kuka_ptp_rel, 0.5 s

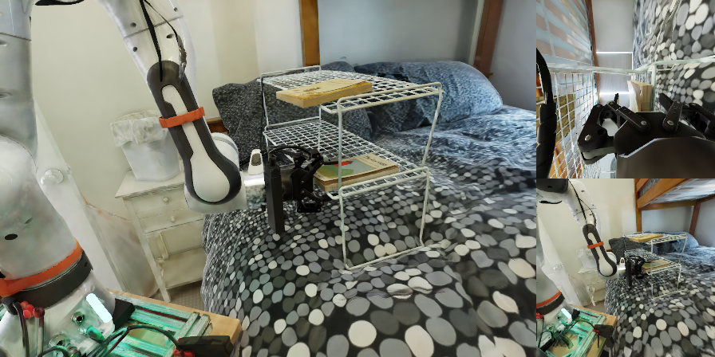R joints -36 20 -3 -148 -155 103 86, 397 -450 160, 45 -89 -4, -1 4 -100, 88. Camera -215 -561 475, 82 39 -43, 37 -92 -13

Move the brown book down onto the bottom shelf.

PTP_REL {A1 3.95, A2 -8.38, A3 3.30, A4 -11.29, A5 8.26, A6 -4.66, A7 0.12}
GRIP(87.4)
